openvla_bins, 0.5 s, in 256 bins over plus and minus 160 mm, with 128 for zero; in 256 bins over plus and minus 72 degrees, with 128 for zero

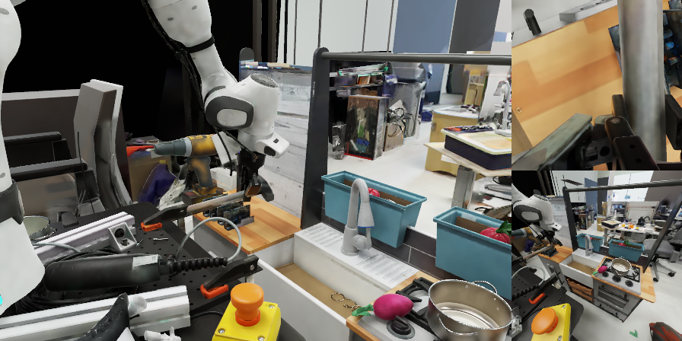R -31 68 1045, -15 81 56, -30 -58 76, 31. Camera 512, 0 -95 -31

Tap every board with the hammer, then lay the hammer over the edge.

139 158 130 107 113 123 0
